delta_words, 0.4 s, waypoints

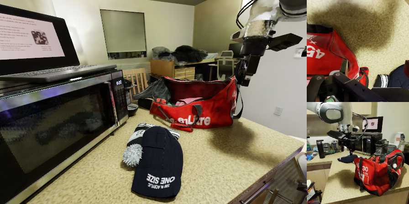R 343 142 490, -17 98 -11, -40 -17 -90, 88. Camera 371, -2 37 93, 100 5 0

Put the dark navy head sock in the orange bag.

R left 97 down 19 near 54 tipaway 3 ccw 27
